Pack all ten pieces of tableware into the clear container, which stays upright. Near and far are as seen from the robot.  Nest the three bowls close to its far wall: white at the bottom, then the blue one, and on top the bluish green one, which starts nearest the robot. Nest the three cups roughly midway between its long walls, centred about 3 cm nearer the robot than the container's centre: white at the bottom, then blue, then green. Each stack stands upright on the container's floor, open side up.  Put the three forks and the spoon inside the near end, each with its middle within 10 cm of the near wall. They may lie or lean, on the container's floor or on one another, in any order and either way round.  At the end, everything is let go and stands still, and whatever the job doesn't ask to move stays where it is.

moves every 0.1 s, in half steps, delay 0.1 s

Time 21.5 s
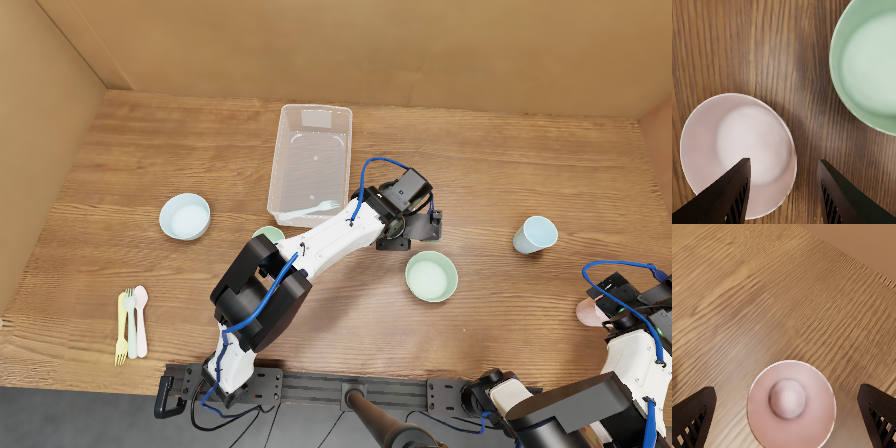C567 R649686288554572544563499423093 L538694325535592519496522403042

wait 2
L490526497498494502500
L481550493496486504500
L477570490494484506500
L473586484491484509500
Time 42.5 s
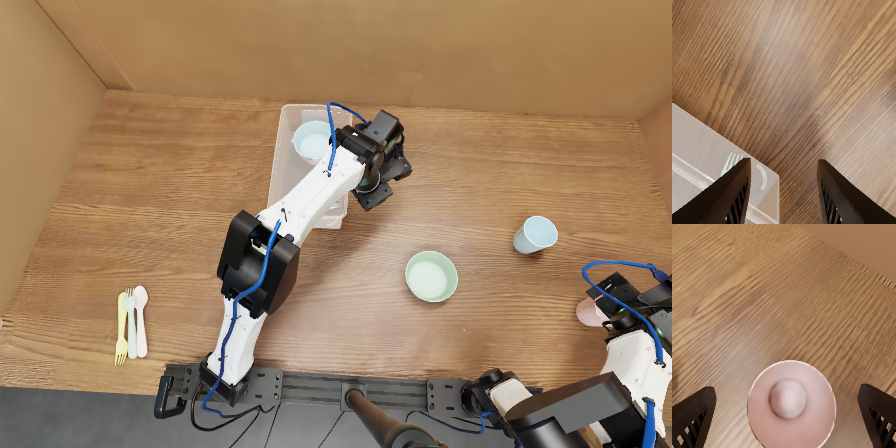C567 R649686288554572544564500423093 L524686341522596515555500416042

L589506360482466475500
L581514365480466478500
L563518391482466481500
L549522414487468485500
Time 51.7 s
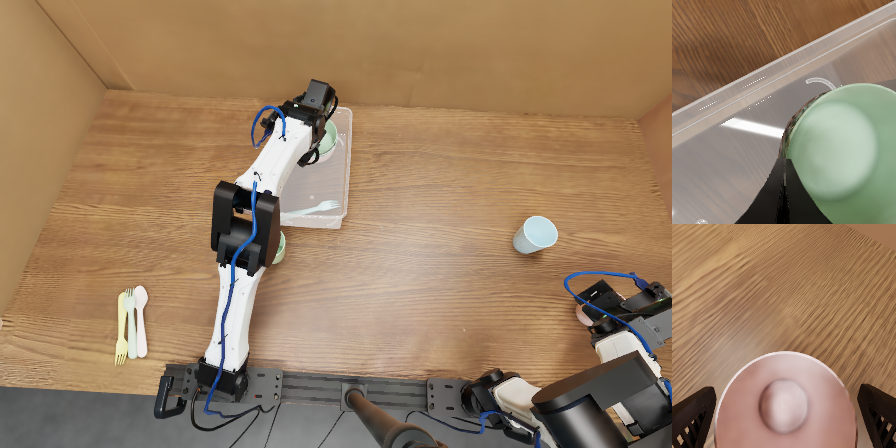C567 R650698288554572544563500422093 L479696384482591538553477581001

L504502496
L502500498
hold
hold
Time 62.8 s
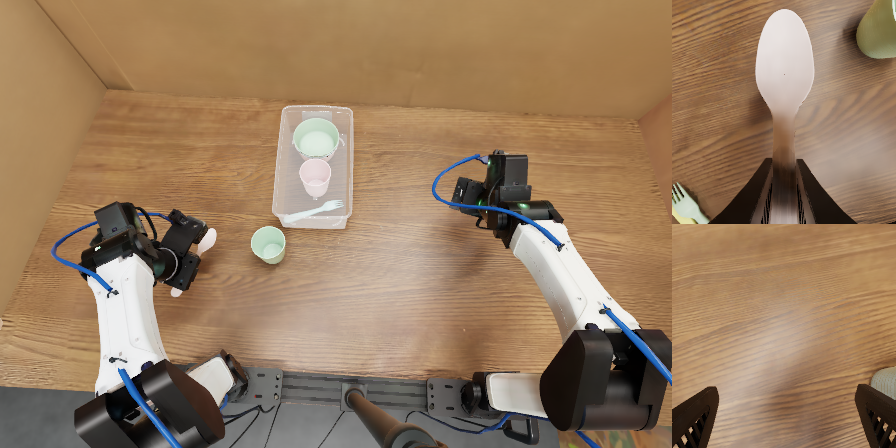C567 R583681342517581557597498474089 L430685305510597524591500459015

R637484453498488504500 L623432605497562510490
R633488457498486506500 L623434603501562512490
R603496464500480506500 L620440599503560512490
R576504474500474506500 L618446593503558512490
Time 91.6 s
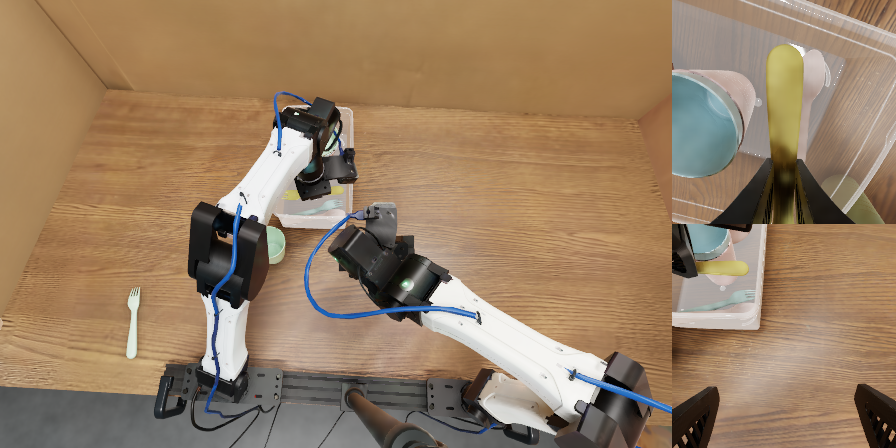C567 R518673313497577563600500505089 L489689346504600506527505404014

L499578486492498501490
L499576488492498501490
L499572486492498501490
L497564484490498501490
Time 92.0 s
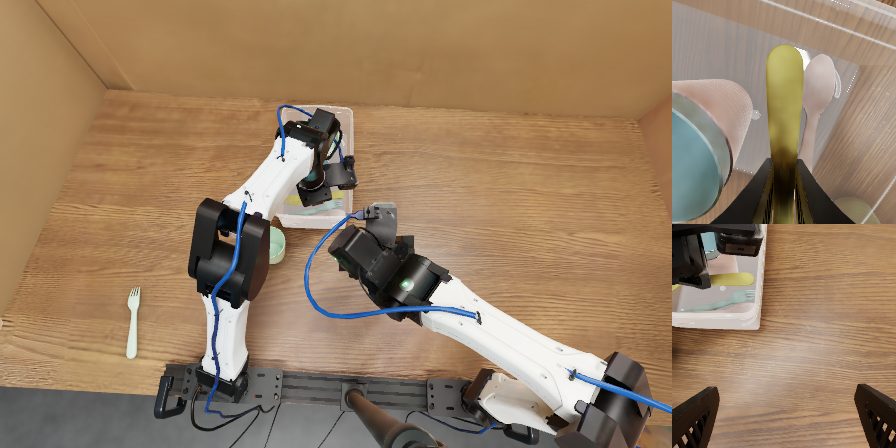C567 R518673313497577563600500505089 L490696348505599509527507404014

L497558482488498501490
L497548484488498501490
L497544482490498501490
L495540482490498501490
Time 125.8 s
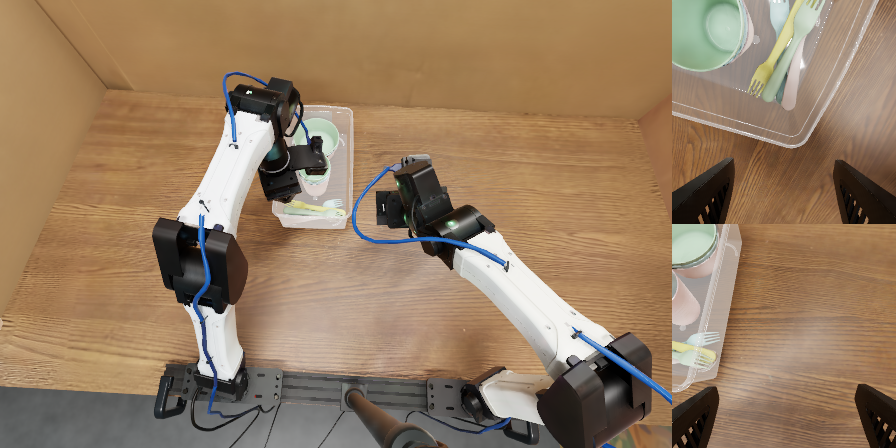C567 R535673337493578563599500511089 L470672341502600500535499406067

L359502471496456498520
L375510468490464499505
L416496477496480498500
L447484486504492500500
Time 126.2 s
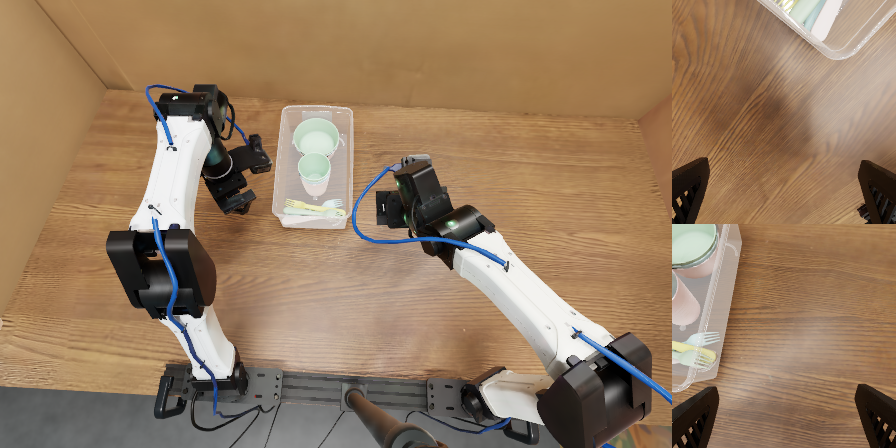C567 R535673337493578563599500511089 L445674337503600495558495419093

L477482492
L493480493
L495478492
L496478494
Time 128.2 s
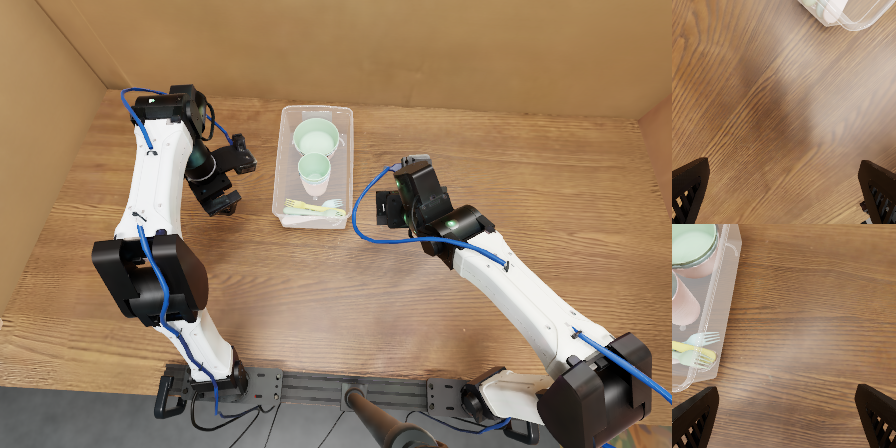C567 R535673337493578563599500511089 L441672336503600498559496419093

hold
hold
hold
hold
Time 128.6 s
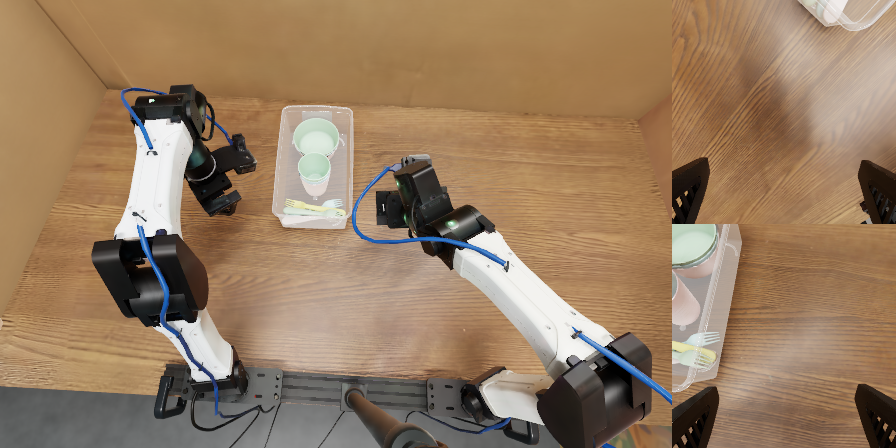C567 R535673337493578563599500511089 L441672336503600498559496419093

done
